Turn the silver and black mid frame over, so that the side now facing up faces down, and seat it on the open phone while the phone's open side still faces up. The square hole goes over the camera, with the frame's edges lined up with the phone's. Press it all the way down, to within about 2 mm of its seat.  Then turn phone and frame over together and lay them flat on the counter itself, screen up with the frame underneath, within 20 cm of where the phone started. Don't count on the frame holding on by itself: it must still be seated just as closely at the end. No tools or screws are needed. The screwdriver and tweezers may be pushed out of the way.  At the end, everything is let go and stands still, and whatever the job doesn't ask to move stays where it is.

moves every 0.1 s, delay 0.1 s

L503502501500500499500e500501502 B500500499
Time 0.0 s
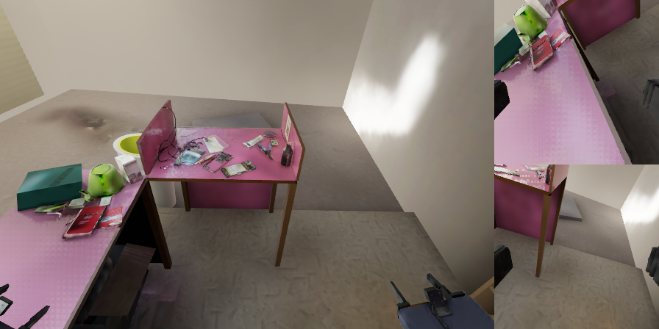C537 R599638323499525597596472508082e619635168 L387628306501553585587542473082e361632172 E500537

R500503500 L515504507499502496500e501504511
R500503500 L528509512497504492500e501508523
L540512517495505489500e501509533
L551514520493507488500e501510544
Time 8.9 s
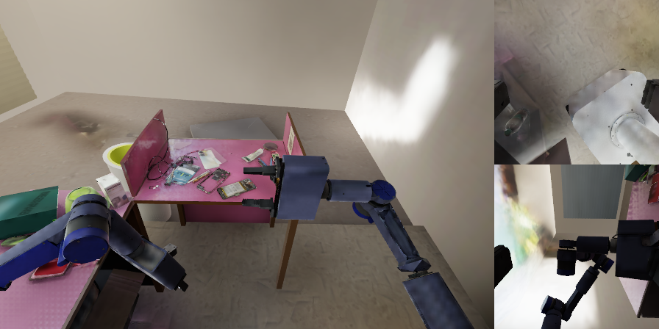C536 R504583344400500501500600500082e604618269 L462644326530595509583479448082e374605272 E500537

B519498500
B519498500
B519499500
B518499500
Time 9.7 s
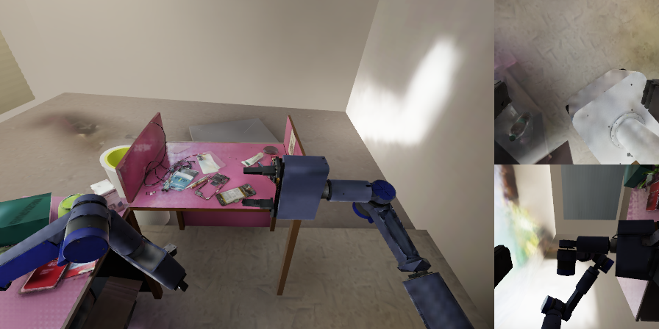C536 R502583343400500500500600500082e602618268 L461644325530595509583479449082e372605271 E500537

B519498500
B519499499
B519499500
B519499500
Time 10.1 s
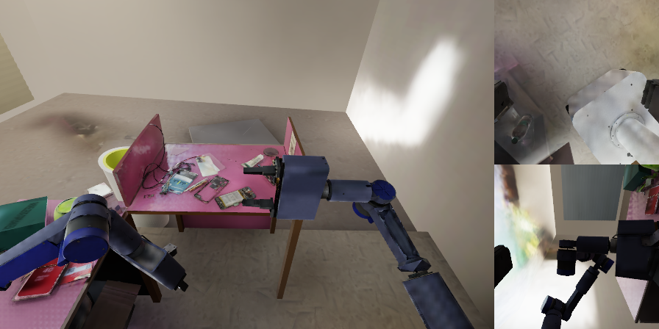C536 R502584341400500500500600500082e602619266 L461646323530595509583479449082e373607269 E500537

B519499500
B519499500
B519498500
B519498500
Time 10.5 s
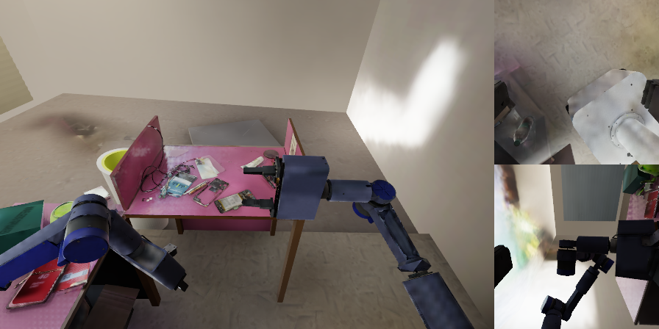C536 R501580346400500500500600500082e601615271 L460642327530595509583479449082e372603274 E500537

B519498500
B519499500
B519499500
B519499500
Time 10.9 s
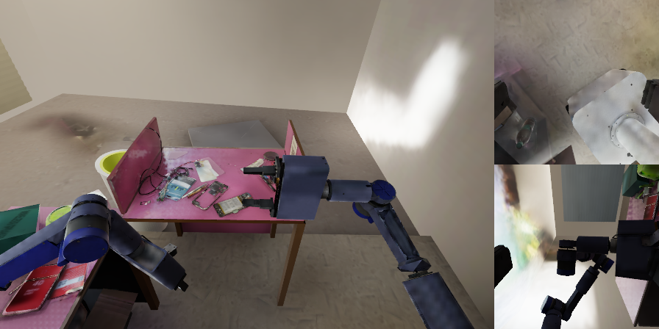C537 R497580344400500501500600500082e596616268 L456642326530595509583479448082e367603273 E500537

B519499500
B518499500
B518498500
B518498500
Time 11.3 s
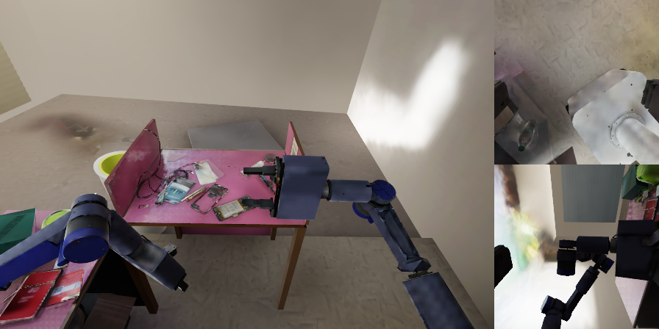C536 R501581344400500501500600500082e601617269 L460643326530595509583479448082e371604273 E500537

B519498500
B519499500
B519499500
B519499500
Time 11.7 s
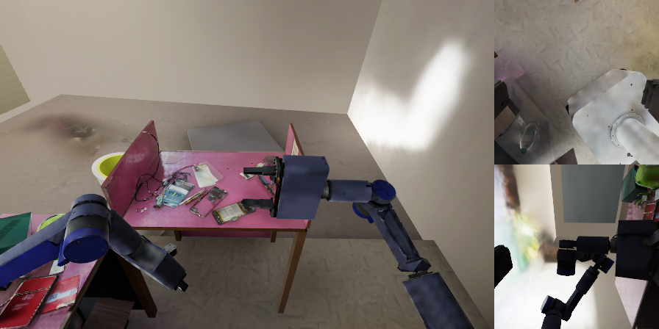C536 R501581344400500501500600500082e601617268 L460643326530595509583479448082e371604274 E500537

B519499500
B519499500
B519498500
B519498500
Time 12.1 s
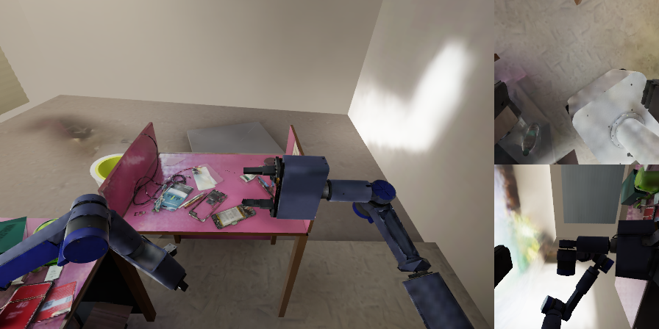C536 R501582346400500501500600500082e601618271 L460644328530595509583479448082e371605274 E500537

B519498500
B519499500
B519499500
B519499500
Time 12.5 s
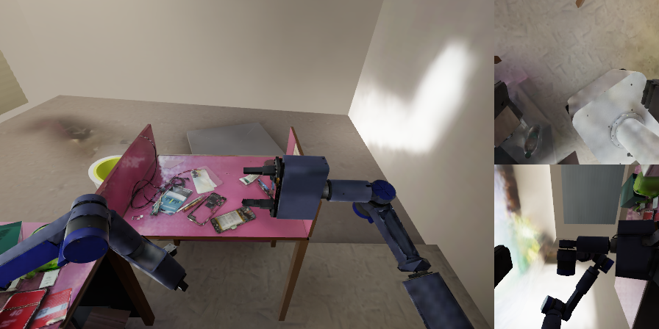C537 R500585341400500502500600500082e599620264 L458647323530595509582479447082e369608271 E500537

B519499500
B519499500
B518498500
B518498500
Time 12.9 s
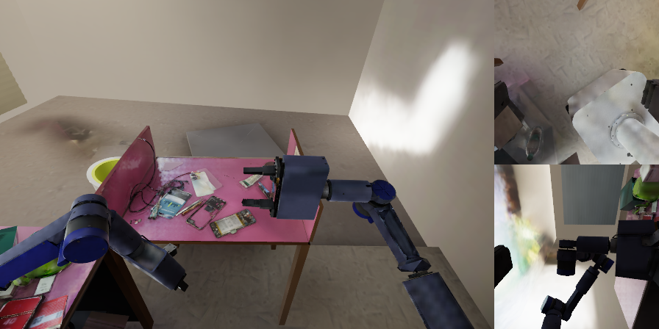C536 R503580342400500501500600500082e603615266 L462642324530595509583479448082e373603271 E500537

B519498500
B519499500
B519499500
B519499500
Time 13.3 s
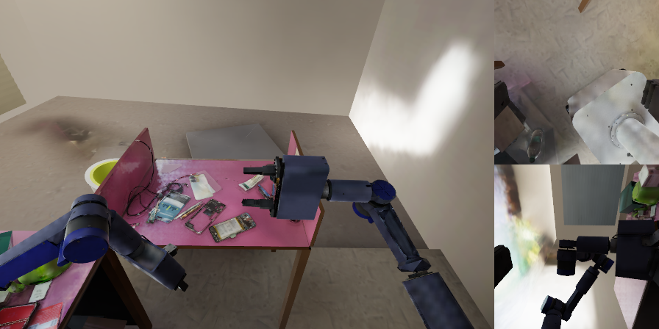C537 R500583342400500500500600500082e600619267 L458645324530595509583479449082e370606270 E500537

B519499500
B519499500
B519498500
B519498500
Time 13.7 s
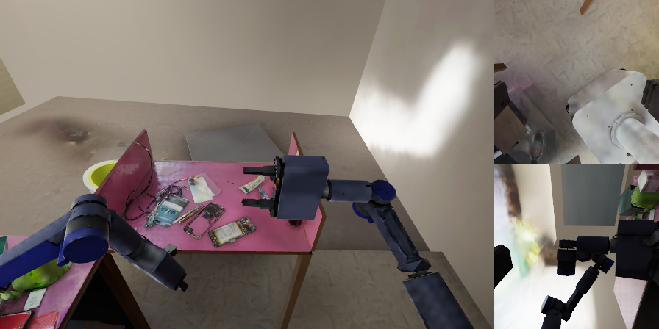C536 R500583341400500501500600500082e600618266 L459645323530595509583479448082e370606270 E500537

B519498500
B519499500
B519499500
B518499500
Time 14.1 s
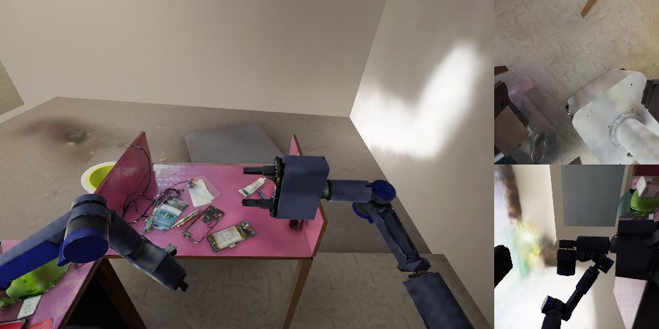C536 R503581343400500501500600500082e602616268 L461643325530595509583479448082e373604271 E500537

B518499500
B518498500
B519498500
B519498500
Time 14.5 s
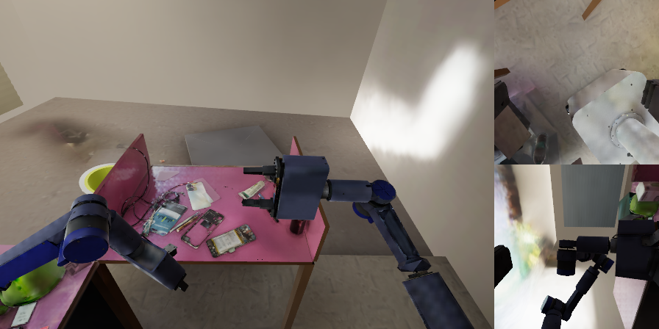C536 R499582341400500500500600500082e598617266 L457644323530595509583479448082e369605269 E500537

B519499500
B519499500
B519499500
B519499500
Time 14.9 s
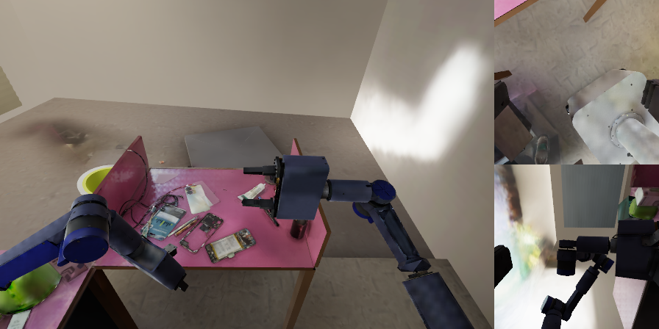C536 R502582343400500500500600500082e602617269 L461644325530595509583479449082e372605271 E500537

B519499500
B519499500
B519498500
B519498500
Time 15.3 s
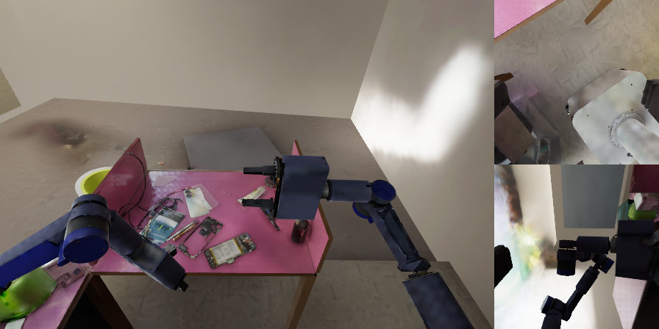C536 R501585345400500501500600500082e600620269 L459647328530595509583479448082e370608275 E500537

B519498500
B519499500
B519499500
B519499500
